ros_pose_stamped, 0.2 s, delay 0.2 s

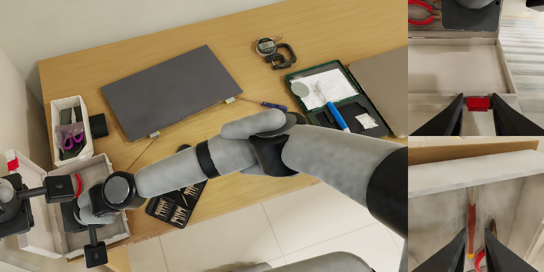R 308 276 31, 18 28 -94, -6 96 27, 19. L 274 353 194, -1 11 -99, -99 -12 -1, 30. Camera 27 74 851, 45 -12 -88, -25 -97 0
right_pose: {position: {x: 0.3076, y: 0.2765, z: 0.0314}, orientation: {x: -0.018, y: 0.986, z: 0.138, w: 0.096}}
right_gripper: {position: 0.0189}
left_pose: {position: {x: 0.2743, y: 0.3529, z: 0.1936}, orientation: {x: -0.747, y: 0.663, z: 0.038, w: 0.037}}
left_gripper: {position: 0.0296}

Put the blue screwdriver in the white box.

right_pose: {position: {x: 0.3113, y: 0.2399, z: 0.0886}, orientation: {x: 0.036, y: 0.986, z: 0.128, w: 0.099}}
right_gripper: {position: 0.0352}
left_gripper: {position: 0.0244}
